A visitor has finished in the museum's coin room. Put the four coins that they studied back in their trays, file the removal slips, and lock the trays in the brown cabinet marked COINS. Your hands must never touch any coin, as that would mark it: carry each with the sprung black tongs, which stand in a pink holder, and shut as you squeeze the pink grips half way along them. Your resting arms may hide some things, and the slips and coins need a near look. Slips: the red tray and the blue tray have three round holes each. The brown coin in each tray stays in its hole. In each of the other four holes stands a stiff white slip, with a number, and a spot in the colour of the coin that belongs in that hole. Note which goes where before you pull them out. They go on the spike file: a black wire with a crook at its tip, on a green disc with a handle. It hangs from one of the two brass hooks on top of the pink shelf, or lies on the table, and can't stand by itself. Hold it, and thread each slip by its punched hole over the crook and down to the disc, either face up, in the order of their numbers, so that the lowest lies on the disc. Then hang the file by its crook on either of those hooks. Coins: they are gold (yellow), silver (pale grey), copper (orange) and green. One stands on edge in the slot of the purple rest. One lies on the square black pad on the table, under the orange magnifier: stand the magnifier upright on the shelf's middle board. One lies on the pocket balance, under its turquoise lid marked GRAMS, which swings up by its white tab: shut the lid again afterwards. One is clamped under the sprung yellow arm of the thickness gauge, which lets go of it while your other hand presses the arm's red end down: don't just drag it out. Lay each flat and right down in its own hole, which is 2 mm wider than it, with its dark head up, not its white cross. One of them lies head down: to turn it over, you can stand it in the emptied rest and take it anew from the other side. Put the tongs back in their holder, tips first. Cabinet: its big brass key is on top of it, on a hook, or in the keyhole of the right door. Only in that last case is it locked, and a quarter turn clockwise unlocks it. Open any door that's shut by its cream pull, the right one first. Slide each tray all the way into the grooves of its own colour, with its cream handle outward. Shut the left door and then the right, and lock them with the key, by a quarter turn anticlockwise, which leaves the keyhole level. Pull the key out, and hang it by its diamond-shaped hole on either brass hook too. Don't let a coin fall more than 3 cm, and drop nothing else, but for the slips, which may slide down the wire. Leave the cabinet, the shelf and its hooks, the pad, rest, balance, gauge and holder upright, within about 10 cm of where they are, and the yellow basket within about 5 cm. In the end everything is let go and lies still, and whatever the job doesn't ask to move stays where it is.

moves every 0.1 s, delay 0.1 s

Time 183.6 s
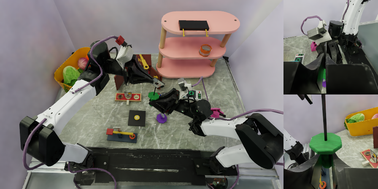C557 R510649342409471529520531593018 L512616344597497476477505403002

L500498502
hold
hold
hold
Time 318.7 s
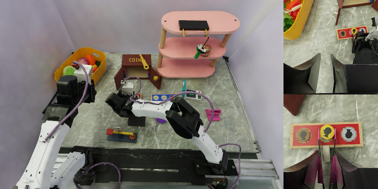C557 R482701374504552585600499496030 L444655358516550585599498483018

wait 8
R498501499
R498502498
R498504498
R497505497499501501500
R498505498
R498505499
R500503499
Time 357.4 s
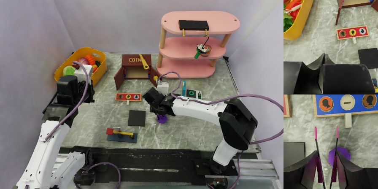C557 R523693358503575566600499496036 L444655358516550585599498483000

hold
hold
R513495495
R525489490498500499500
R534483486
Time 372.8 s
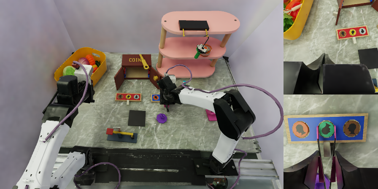C557 R536702374500581559600499502030 L444655358516550585599498483000

hold
hold
hold
hold
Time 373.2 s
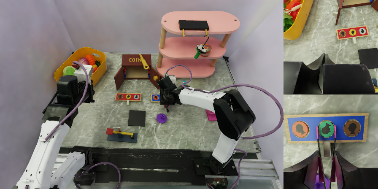C557 R536703373500581559600499502030 L444655358516550585599498483000

hold
hold
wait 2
R501499500500501499505
R501499500500501499505
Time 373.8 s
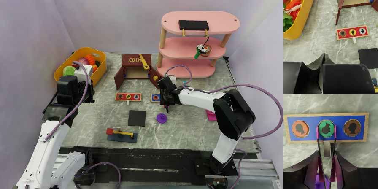C557 R536703373500581559600499502031 L444655358516550585599498483000

hold
R502499500
R502499500
R502499501
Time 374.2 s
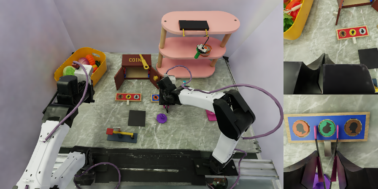C557 R536703373500581559600499502036 L444655358516550585599498483000

R502497501
R501495502
R500495502
R499495503
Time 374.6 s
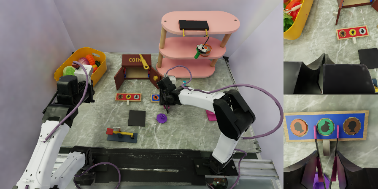C557 R537703372501582558600498501036 L444655358516550585599498483000

R499494503
R498494504
R498494504
R498494504
R498494504
R498494504
R497494504
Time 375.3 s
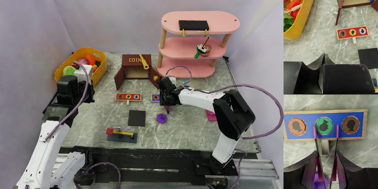C557 R537703372502582558600497501036 L444655358516550585599498483000

R497495504
R498496502
R499498501
hold
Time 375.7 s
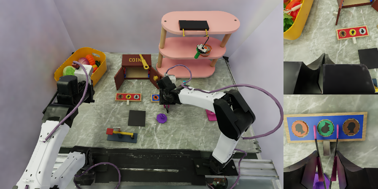C557 R537702373501581559600498501036 L444655358516550585599498483000

hold
R502486498
R504473496
R515469487
R524472479
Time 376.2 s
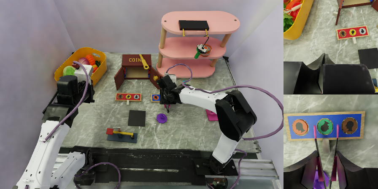C557 R537697373501580559600498501036 L444655358516550585599498483000

R534482470
R542494465494499497500
R546500466490499495500
R547500471488499495500
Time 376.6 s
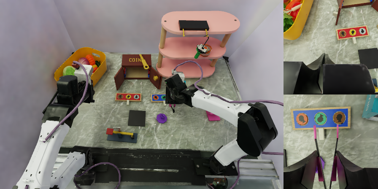C557 R545686366499578563600501500036 L444655358516550585599498483000

R547500473485497495500
R547501473481496495500
R547501473479495495500
R546501474477494496500
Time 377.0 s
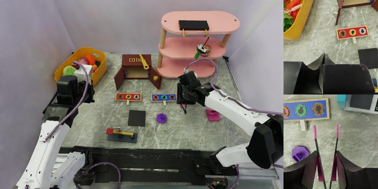C557 R559682360503584554600498497036 L444655358516550585599498483000

R544498477478493498500
R543497477479493499500
R543500476478493500494
R542501475478492500494
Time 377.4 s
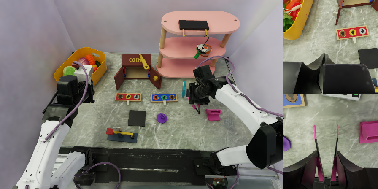C557 R574679356505592540600496497035 L444655358516550585599498483000

R542502476478492500495
R542506476477492501500
R541510476476492501500
R541513476475493501500
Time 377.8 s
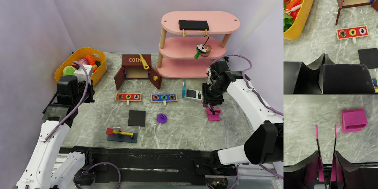C557 R588677352507596526600494498031 L444655358516550585599498483000

R538517477476493502500
R533519480479493503500
R527521482481493504500
R521519484484494504500
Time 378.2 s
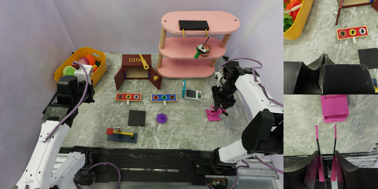C557 R601680347508599510600492501031 L444655358516550585599498483000

R514515487487494504500
R508516492490495504500
R503517496492496504500
R500518498493497505500
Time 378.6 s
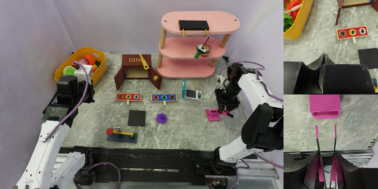C557 R605683346507600504600493505031 L444655358516550585599498483000

R500519498493498505500
R500519499494499504500
R500520500495499504500
R499521500495499504500
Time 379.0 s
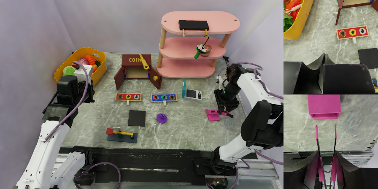C557 R605685347507600502600493506031 L444655358516550585599498483000

R499519498495499504500
R499517496495499504500
R498516494494499504500
R498515493494499504500
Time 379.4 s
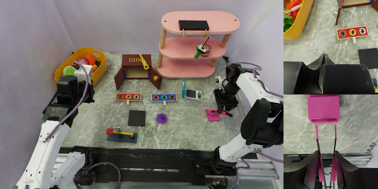C557 R605686348507600503600493506031 L444655358516550585599498483000

R498515492494499504500
R498515492494499504500
R498514492494500504500
R498510494495500504500
